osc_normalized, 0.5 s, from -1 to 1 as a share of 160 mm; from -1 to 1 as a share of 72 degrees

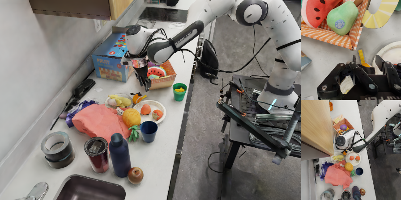R 678 182 79, -8 -11 -99, -75 66 -1, 51. Camera 378 1057 850, 21 -70 -68, -96 -29 -1

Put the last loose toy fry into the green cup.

[-0.005, 0.002, 0.006, -0.001, 0.000, -0.007, -0.14]
